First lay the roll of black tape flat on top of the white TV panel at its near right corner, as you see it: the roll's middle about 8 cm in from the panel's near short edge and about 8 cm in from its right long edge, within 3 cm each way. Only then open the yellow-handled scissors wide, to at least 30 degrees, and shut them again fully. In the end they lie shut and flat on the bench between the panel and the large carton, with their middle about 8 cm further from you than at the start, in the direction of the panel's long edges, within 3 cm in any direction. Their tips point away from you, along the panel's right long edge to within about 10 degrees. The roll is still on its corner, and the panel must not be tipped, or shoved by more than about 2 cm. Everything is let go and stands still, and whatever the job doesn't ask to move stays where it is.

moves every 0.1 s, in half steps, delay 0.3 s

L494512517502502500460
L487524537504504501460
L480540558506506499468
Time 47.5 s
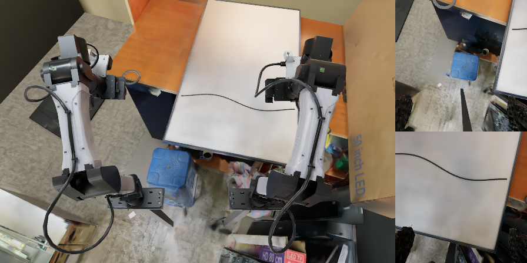C563 R566650359500588547600500501094 L428651363501588547600499499094

L473546575508508499487
L478534570510508499493
L480530574512510500500
L477530576514510500500
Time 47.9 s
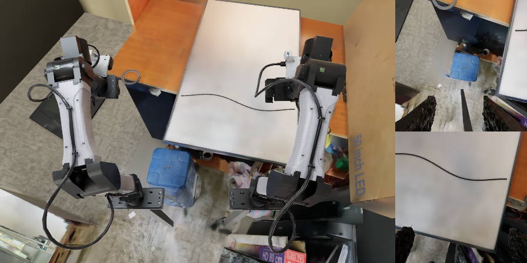C563 R566650359500588547600500501094 L425658369502589546600498498042

L474540581514510500500
L481530560512510500500
L481528562512510500500
L478526568514510500500
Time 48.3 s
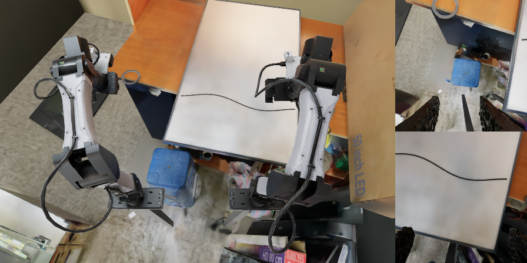C563 R566650359500588547600500501094 L422663378504587549600498496042

L475538579514510500500
L481532560510510499500
L481532562510510499500
L478530568512510500500
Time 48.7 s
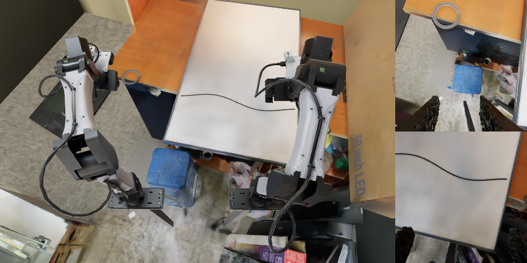C563 R566650359500588547600500501094 L419669388506585552600498493042

L473538579514510500500
L479526562512508500500
L479518564514510500500
L478516570516510500500
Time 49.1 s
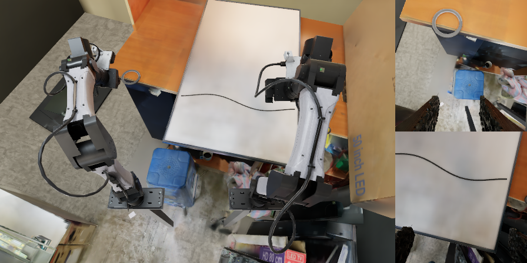C563 R566650359500588547600500501094 L416677396508585553599497490042

L472526585516512500500
L476516567514510500500
L476512567516510500500
L474508573518510501500
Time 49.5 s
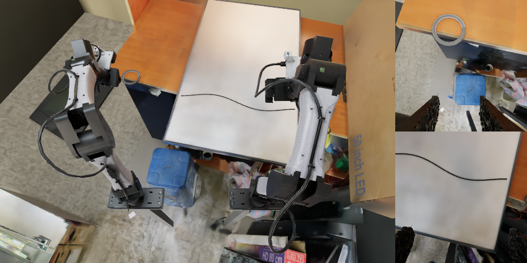C563 R566650359500588547600500501094 L413684405510583554599497487042

L470516587520510501500
L476514567516508500500
L477518563514510500500
L476514571516510500500
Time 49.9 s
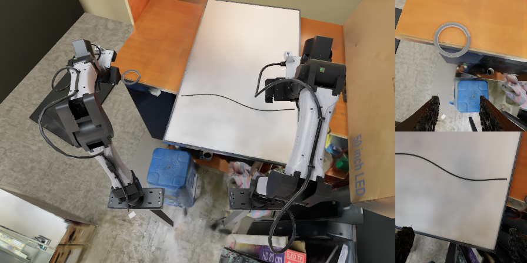C563 R566650359500588547600500501094 L410690414512581557599497483042

L470520587518510501500
L477518563514508500500
L480524560512510500500
L477524565514510500500
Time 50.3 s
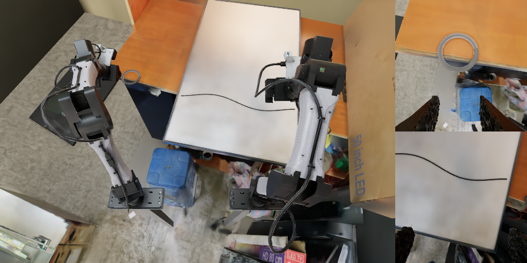C563 R566650359500588547600500501094 L407695423514579560598497481041

L473530581516510502500
L480526560512508502500
L483528550508506499500
L485522546508506499500
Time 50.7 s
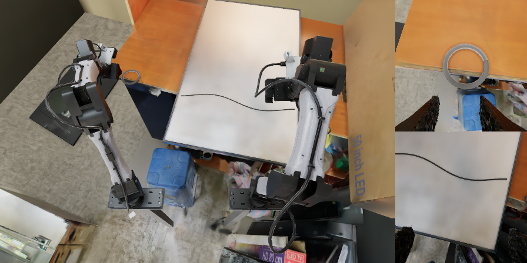C563 R566650359500588547600500501094 L404702433516577562597498478041

L485520550510504501500
L488526541506504501500
L494520529504504499500
L496514526506504499500
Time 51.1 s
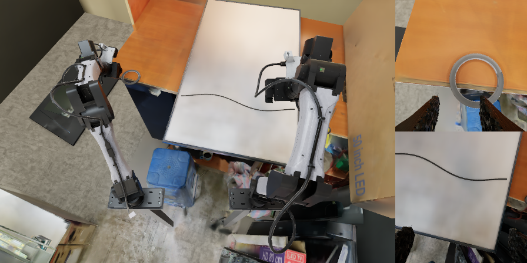C563 R566650359500588547600500501094 L402707439516576563597498477041

L499512522506504499500
L499512522506504499500
L501514524506504499500
L501514522504504499500
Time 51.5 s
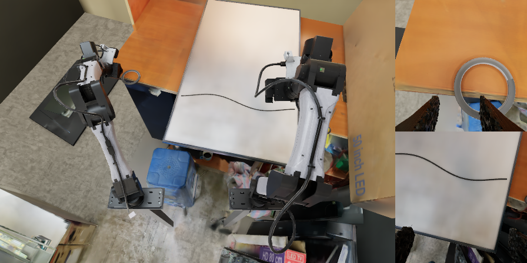C563 R566650359500588547600500501094 L401711442516576563597498477041

L503512525506504499500
L501510522506504499500
L501508518
L502504516
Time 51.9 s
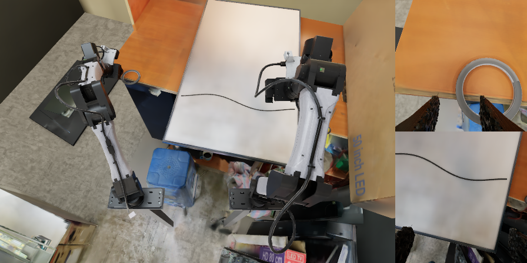C563 R566650359500588547600500501094 L400714443516576563597498477041

L502498516504504499500
L502496514506504501500
L502498512
L503502508
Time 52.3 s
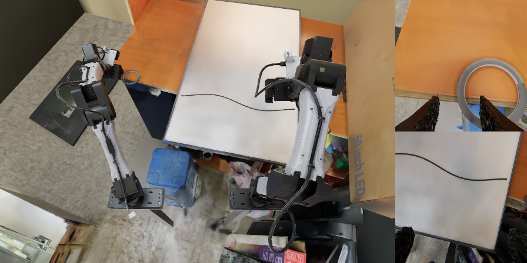C563 R566650359500588547600500501094 L400715444516576563597499477041

L503504508
L501502506
L501500504
L499494504
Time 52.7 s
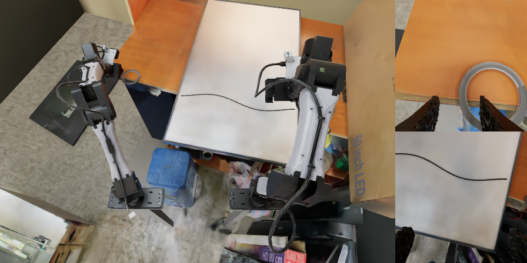C563 R566650359500588547600500501094 L400715445517575564597499476041

L499494504
L500496502
hold
hold
